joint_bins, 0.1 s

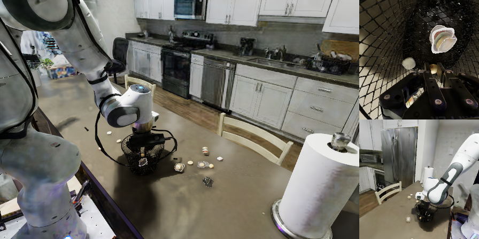R joints 29 -1 -12 -160 28 164 -72, 386 114 17, 8 16 -98, -90 44 0, 19. Camera -11 -507 590, 63 62 -47, 72 -70 4

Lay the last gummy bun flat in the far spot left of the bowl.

128 128 128 128 128 128 128 35
